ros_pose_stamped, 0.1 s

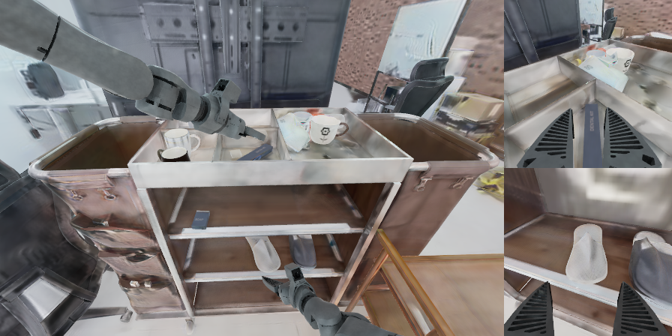R 500 -92 -92, 73 27 -62, 35 -94 0, 118. L 661 5 460, 63 -54 -56, -64 -77 1, 57. Base. Camera 51 19 744, 83 -1 -56, -1 -100 0
right_pose: {position: {x: 0.5001, y: -0.0921, z: -0.0919}, orientation: {x: -0.887, y: -0.159, z: -0.427, w: 0.076}}
right_gripper: {position: 0.1179}
left_pose: {position: {x: 0.6609, y: 0.0054, z: 0.4597}, orientation: {x: 0.830, y: -0.299, z: 0.440, w: 0.167}}
left_gripper: {position: 0.0567}
base: {forward: 0.0000, left: 0.0000, turn_left: 0.000}

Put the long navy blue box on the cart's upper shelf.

right_pose: {position: {x: 0.5001, y: -0.0921, z: -0.0918}, orientation: {x: -0.887, y: -0.159, z: -0.428, w: 0.076}}
right_gripper: {position: 0.1200}
left_pose: {position: {x: 0.6591, y: 0.0025, z: 0.4264}, orientation: {x: 0.854, y: -0.310, z: 0.391, w: 0.149}}
left_gripper: {position: 0.0584}
